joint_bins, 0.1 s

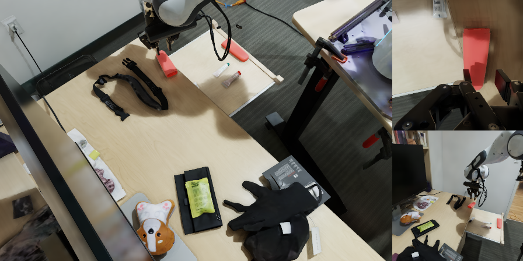R joints -20 51 -16 -83 17 133 51, 600 -388 82, -1 0 -100, 100 -2 -1, 35. Camera 808 257 832, -20 -40 -89, -89 46 0

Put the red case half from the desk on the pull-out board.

127 132 129 130 129 130 127 181
